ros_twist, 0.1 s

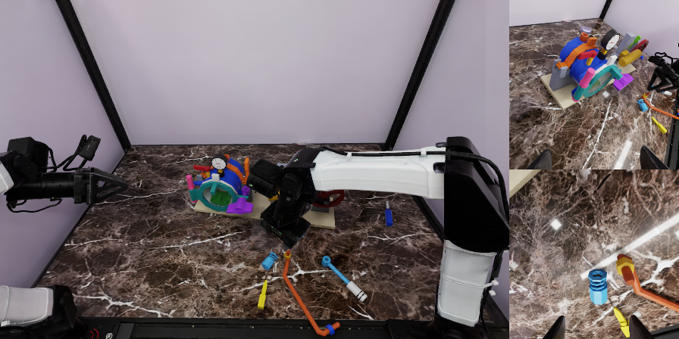R 196 -68 89, 5 13 -99, -63 -76 -13, 49. L 264 323 220, 43 -82 -38, -72 -56 41, 71. Camera -173 -25 634, 76 3 -65, 2 -100 -2

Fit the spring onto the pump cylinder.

right_twist: {linear: {x: 0.001, y: 0.026, z: -0.036}, angular: {x: -0.03, y: 0.08, z: 0.02}}
right_gripper: {position: 0.049}
left_twist: {linear: {x: 0.000, y: 0.000, z: 0.000}, angular: {x: 0.00, y: 0.00, z: 0.00}}
left_gripper: {position: 0.070}
